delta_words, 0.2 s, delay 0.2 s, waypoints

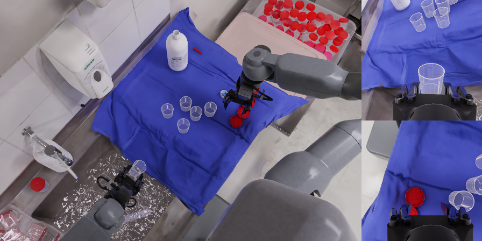R 208 1134 461, -8 99 -11, -95 -4 32, 64. L -164 1147 231, 17 74 65, 77 31 -56, 45. Camera 1498, 0 94 35, 100 0 0

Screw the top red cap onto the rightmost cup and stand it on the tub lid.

R right 70 down 23 away 62 tipaway 5 cw 3 tipright 9 open 2 L right 0 tipaway 0 close 3
